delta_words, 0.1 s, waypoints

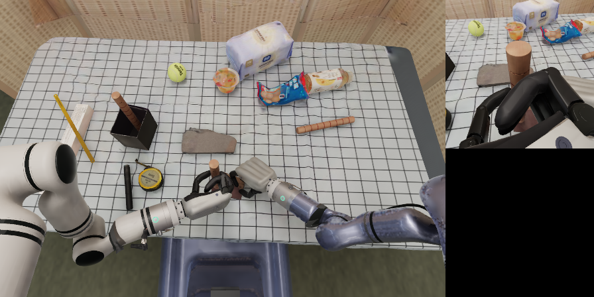R 44 732 152, -51 80 -32, -55 -2 83, 11, tips -5 95 111, -20 108 139, -22 77 84, -37 81 73, -51 82 59. L -22 596 163, 11 56 82, 99 0 -13, 22, tips -4 93 120, 16 115 145, 16 79 82, 31 83 70, 47 86 60. Camera 739, -1 93 36, 100 1 0

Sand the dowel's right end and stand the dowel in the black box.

R right 1 down 3 near 3 tipaway 0 close 1 L right 2 up 9 away 3 tipright 1 close 22t500499501i500500500
